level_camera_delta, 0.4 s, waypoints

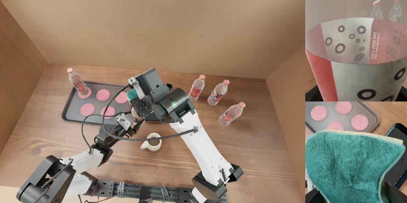R -34 541 295, -37 81 46, 79 1 61, 56. L -57 713 305, 69 11 72, 72 8 -69, 62. Camera 895, 2 88 48, 100 -2 0

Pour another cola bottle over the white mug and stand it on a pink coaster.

R494523499498499499473 L500506500492498495487
